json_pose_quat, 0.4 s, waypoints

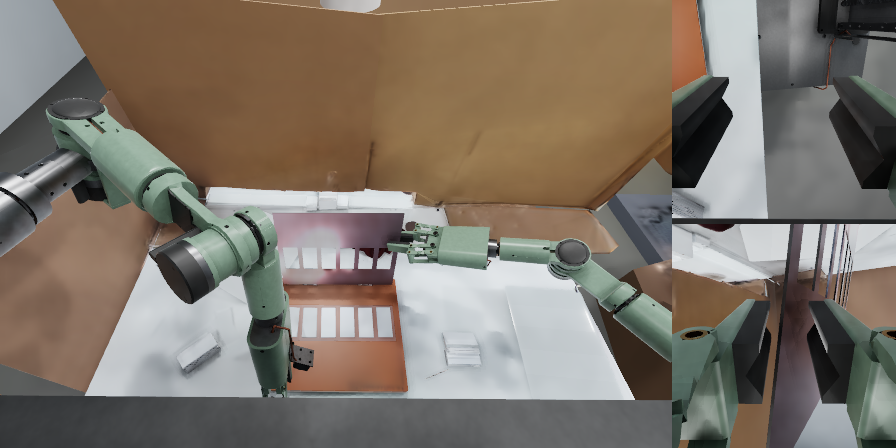R 535 -141 176, 32 88 -35, -93 36 6, 19. L 213 86 189, -31 -1 -95, -95 -1 31, 50. Base. Head 0 52. Camera 106 -1 783, 62 0 -78, 1 -100 0
{"right": {"position": [0.535, -0.141, 0.176], "rotation": [0.459, -0.449, 0.686, 0.342], "gripper": 0.019}, "left": {"position": [0.213, 0.086, 0.189], "rotation": [0.112, 0.701, -0.696, -0.108], "gripper": 0.050}, "base": [0.000, 0.000, 0.000], "head": [0.000, 0.899]}

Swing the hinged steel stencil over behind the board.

{"right": {"position": [0.605, -0.140, 0.143], "rotation": [0.357, -0.257, 0.783, 0.439], "gripper": 0.029}, "left": {"position": [0.213, 0.087, 0.189], "rotation": [0.112, 0.701, -0.696, -0.109], "gripper": 0.051}, "base": [0.000, 0.000, 0.001], "head": [0.000, 0.898]}
